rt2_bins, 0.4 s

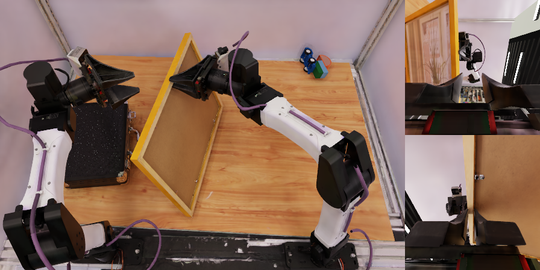R 375 104 320, 43 89 -14, -8 -12 -99, 16. L 319 204 378, 54 -84 -2, 0 -3 100, 51. Camera -171 12 950, 51 3 -86, 2 -100 -2

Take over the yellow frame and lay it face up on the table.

0 130 138 133 130 127 128 255 129 129 130 125 129 128 114
